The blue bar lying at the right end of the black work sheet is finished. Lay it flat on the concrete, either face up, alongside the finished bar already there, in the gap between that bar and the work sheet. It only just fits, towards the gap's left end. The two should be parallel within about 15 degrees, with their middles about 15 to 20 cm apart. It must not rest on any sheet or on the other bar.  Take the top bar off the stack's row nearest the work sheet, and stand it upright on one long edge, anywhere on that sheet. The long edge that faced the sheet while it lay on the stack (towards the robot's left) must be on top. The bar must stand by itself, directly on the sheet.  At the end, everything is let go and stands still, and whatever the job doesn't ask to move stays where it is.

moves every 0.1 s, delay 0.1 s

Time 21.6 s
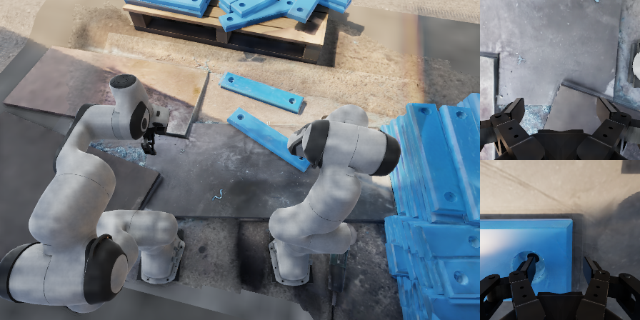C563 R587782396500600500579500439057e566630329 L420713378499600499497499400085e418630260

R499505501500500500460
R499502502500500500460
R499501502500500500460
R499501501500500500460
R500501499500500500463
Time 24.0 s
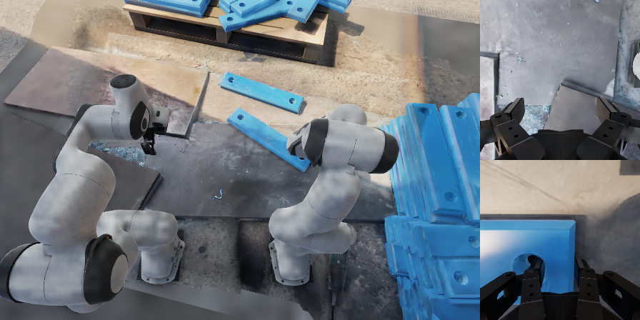C563 R587783397500600499580499439034e566631330 L420713378499600499497499400085e418630260

R483453518496500494490
R474455530497499493490
R465465545498497493490
R461474555499496494490
R461481561500495495490
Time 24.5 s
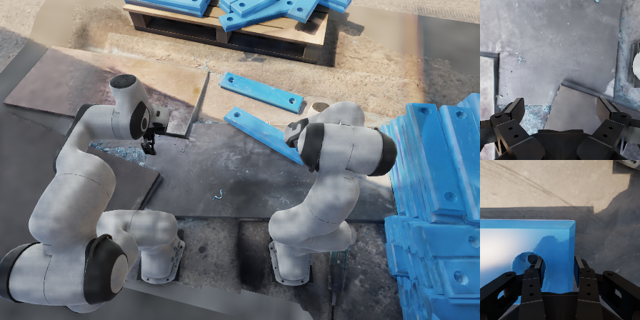C563 R581774404506600493581491442034e563630328 L420713378499600499497499400085e418630260

R463486565500494496490
R467489567500493497490
R470490568501492497490
R472490570501491498490
R473489571501490498490
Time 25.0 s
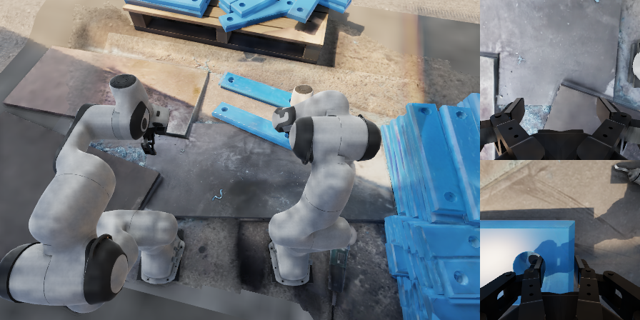C563 R570773425508599493586489450034e559635339 L420713378499600499497499400085e418630260

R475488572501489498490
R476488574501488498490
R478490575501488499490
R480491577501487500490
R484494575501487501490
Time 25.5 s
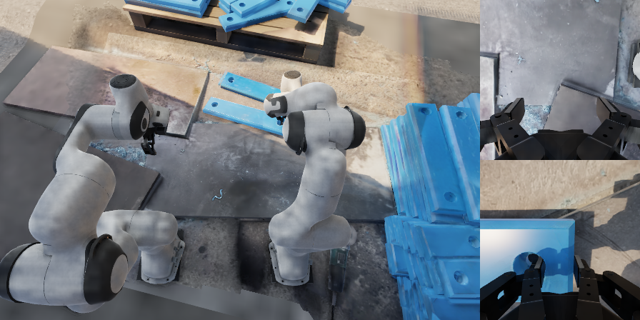C563 R562774447510599495592489462033e558645352 L420713378499600499497499400085e418630260

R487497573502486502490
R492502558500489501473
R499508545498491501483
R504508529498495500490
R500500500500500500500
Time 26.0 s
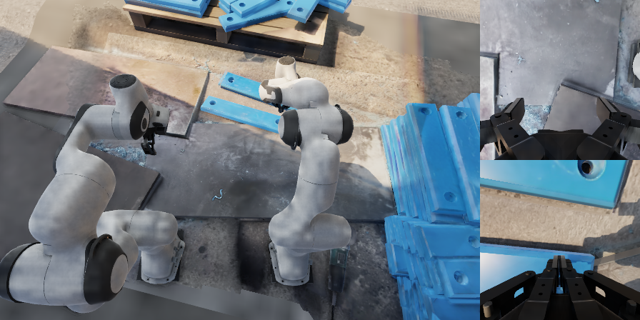C563 R557774468508600499597492477002e557657362 L420713378499600499497499400085e418630260

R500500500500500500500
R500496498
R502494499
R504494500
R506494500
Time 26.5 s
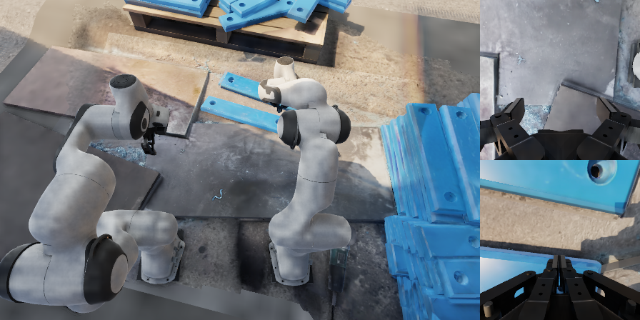C563 R555776470508600499597492478001e557660364 L420713378499600499497499400085e418630260

R506494500
R510490489498504500540
R514486478496506502540
R519483463493510503540
R521481449490513504540
